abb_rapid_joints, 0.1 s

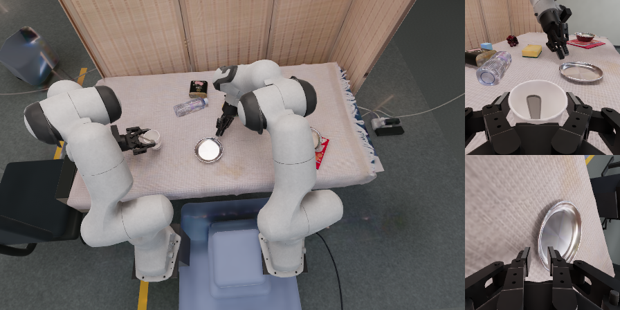R joints 15 41 -1 -101 35 109 76, 488 -7 45, -54 41 -74, -58 46 68, 23. L joints 15 35 23 -131 -79 90 121, 447 313 80, 37 -89 -27, -92 -38 0, 68. Camera -193 -47 1116, 46 -1 -89, -3 -100 0
T_ROB_R: MoveAbsJ [14.6,41.0,-0.9,-101.5,34.7,108.7,75.6], vmax, fine, tool0;
T_ROB_R: g_MoveTo 22.9;
T_ROB_L: MoveAbsJ [14.5,34.7,22.5,-130.8,-78.9,90.3,121.2], vmax, fine, tool0;
T_ROB_L: g_MoveTo 68.1;

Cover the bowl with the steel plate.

T_ROB_R: MoveAbsJ [15.2,41.1,-0.4,-103.2,35.1,110.8,74.6], vmax, fine, tool0;
T_ROB_R: g_MoveTo 23.2;
T_ROB_L: g_MoveTo 68.0;
